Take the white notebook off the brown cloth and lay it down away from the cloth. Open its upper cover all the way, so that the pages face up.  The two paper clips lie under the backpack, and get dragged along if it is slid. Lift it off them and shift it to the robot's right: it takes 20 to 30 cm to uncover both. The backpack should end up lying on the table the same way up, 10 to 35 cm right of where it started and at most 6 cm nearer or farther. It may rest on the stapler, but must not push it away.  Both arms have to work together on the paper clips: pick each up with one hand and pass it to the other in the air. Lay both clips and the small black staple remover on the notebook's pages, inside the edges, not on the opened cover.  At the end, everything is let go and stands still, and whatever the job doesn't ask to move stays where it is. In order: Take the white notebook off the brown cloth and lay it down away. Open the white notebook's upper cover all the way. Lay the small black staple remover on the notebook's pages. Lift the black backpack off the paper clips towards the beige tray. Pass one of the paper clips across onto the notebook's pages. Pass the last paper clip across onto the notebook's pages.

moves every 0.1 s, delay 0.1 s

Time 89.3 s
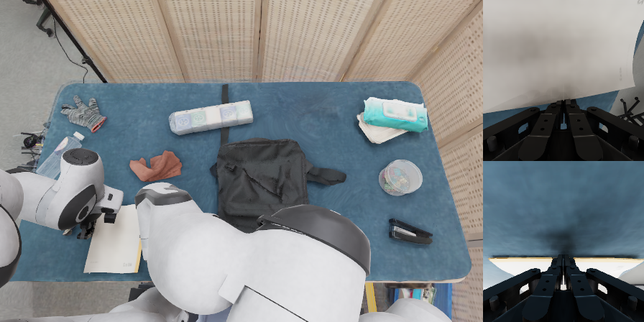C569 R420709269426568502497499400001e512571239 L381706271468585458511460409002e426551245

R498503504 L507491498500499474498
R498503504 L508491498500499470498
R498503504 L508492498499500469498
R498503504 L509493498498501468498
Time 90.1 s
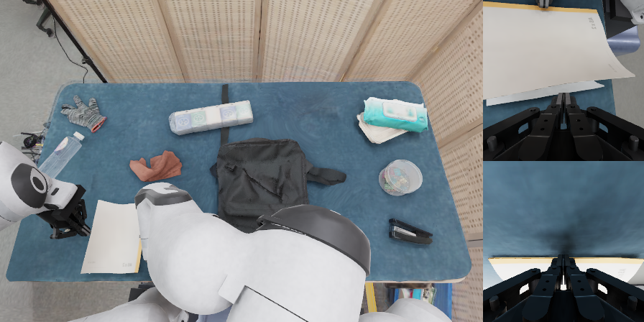C569 R420709269426568502497499400001e512571239 L383696271523589461486464408002e422550239

R498503504 L507505498493501468498
R499504503 L500507499493502469498
R499504503 L494507500494502475498
R499504502 L492506500495502480498
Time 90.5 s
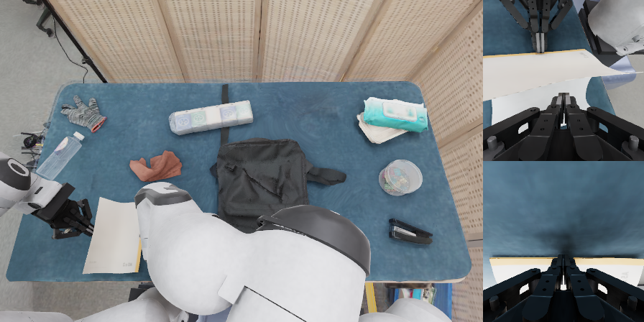C569 R420709270426567502497500400001e511571239 L392693271552575459474469409002e418553246

R504497502 L498502499496501487498
R510490501 L506497499497501491498
R523475502 L517487498497501496498
R535461502 L529479498498500498498
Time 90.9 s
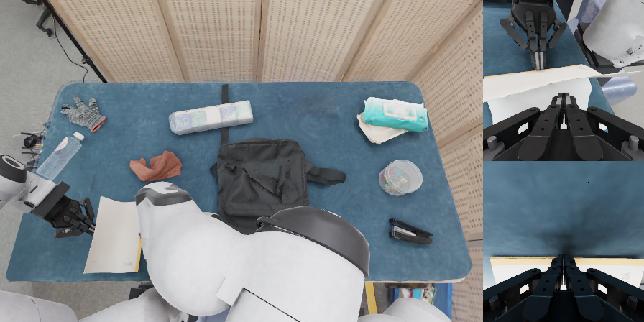C569 R420709270426567502497500400001e511571239 L394692271562566457468472410002e414557251

R553447511 L542476496
R566436518 L549474495498499503498
R575430522 L553479494498499504498
R579429523 L555485493498499504498
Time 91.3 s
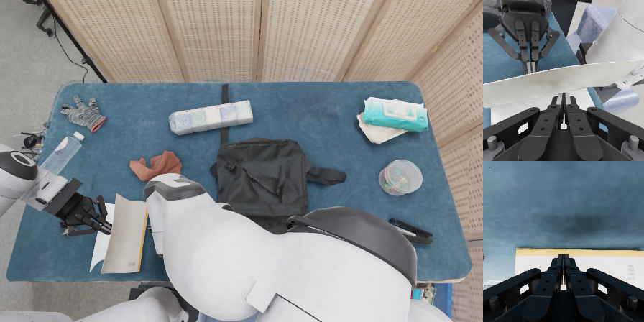C569 R431700277427568504496501400001e520564237 L409685271565562456465473410002e420552244

R580432520 L554498493498499505498
R580437517 L552510494498498505498
R581443514 L548525496498498506498
R583449513 L545534497498498506498
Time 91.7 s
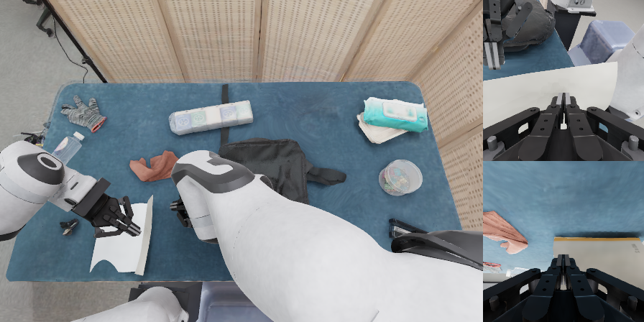C569 R451684289426567504496502400001e537553231 L429682270566561456465474410002e426548235

R585457512497500495514 L528520505498499506498
R587463511497501491506 L512502512498499506498
R588471510496502483520 L477485521499495510514
R587476508496503478508 L450475526502491515505
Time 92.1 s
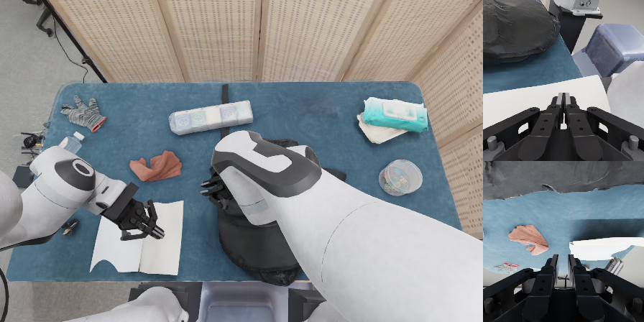C569 R472674298429570504496501400013e550548224 L442686268565562455464473411002e429548236

R588483507496504475526 L423481523504486522515
R588489507497505474514 L404491514506482527500
R589495507497505474526 L395503507507479531522
R590498507497505473514 L393511502507478532513
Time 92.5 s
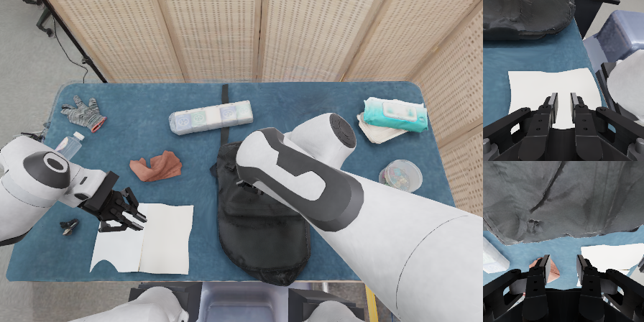C569 R500670306450587503494499400034e559546216 L425682276558575467481473406018e429546226

R590499508497505473526 L396515499506478532522
R589499510497505473514 L399516498505478532512
R586499512498505472526 L399516498505479532523
R584501514498506471514 L399515498505479532512
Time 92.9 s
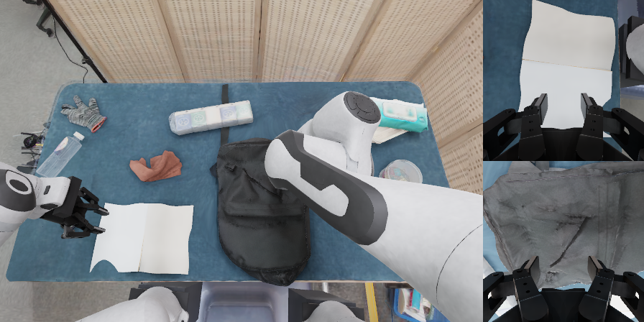C569 R527671312475597501491499400061e561545215 L398685277539591486510481402042e429546219

R572512515498505477516 L403514498505480530520
R560523515499504483500 L407514497504481528509
R547538515499502490500 L421514496502484523513
R539547516499502493500 L432514496500487519505
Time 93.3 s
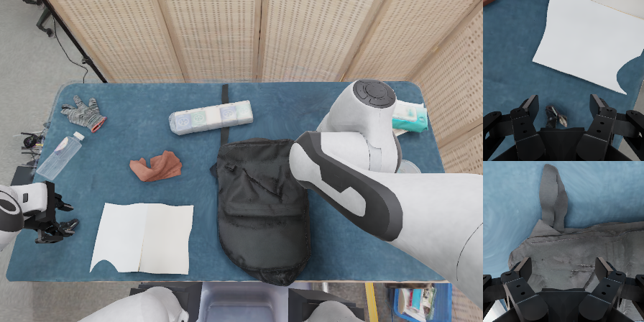C569 R549674316495600500487499401078e561546219 L374687278514599500533496406063e428546219

R529545515500501495500 L451513496498492512505
R523538513501499496500 L465511496497495508500
R515523510501498496500 L473509497496497506500
R509510506502498497500 L476506497496498505500
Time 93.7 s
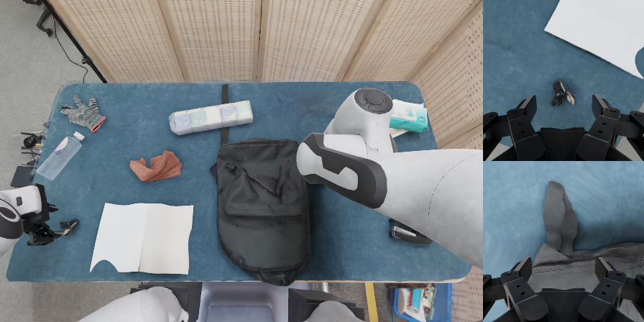C569 R557687320498600498484498401078e561548231 L365689278504600503540501409068e425546222

R505500504502498497500 L476505498497498505500
R503495503503498498500 L477505498497499504500
R503494501503498498500 L479506497497499504500
R503495500503498498500 L485506497497500502500
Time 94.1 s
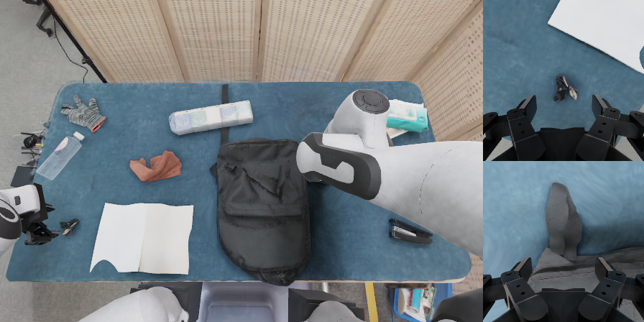C569 R558689321498600498484497401078e561550234 L362689278501600503542502409068e425546223

R503496499502499498500 L492506498
R502496497 L498503499
R500497496
R498497496 L502498500
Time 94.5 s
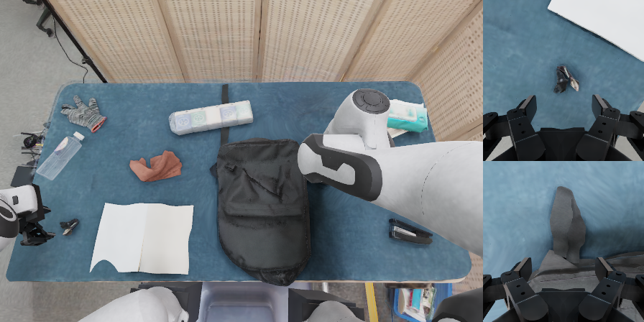C569 R560689322500600499486499401078e561550234 L358692277500600500542500409068e422547226

R498497496 L503497501
R498497496 L503497501
R499498497 L503497501
L503497501
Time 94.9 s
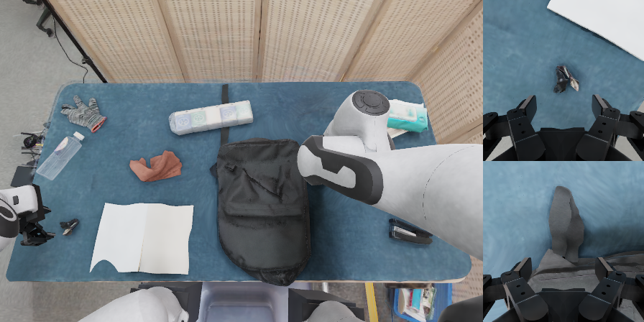C569 R559688321500600500486500401078e561549233 L358692277500600499542499409068e422547227

L503497501
L503497501
L503497501
L503498500
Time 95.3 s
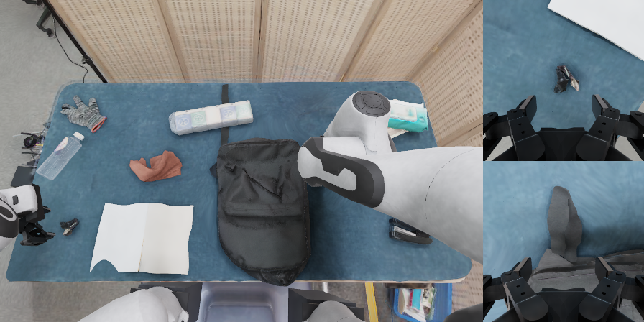C569 R559688321500600500485500401078e561549232 L358692277500600500542500409068e422547227

L504499500
L504500499
L504500499
L502500499
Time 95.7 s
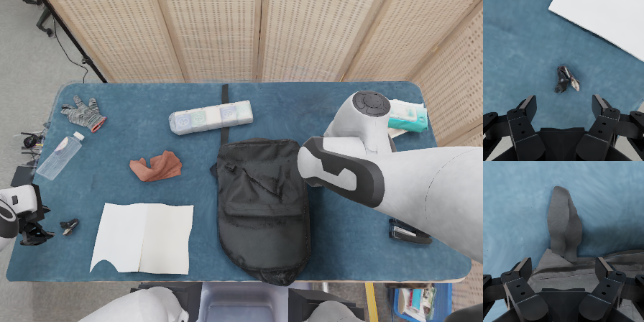C569 R559688321500600500485500401078e561549232 L359691277500600500542500409068e423547226

hold
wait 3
L499506500499495500500
L499512499499490500500
L498522498500485500500
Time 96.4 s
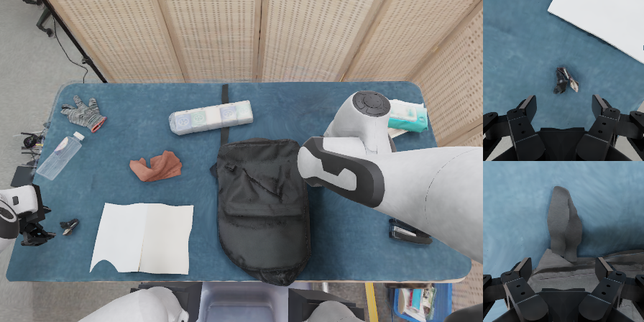C569 R559688321500600500485500401078e561549232 L359691277500600500543500410068e423547226

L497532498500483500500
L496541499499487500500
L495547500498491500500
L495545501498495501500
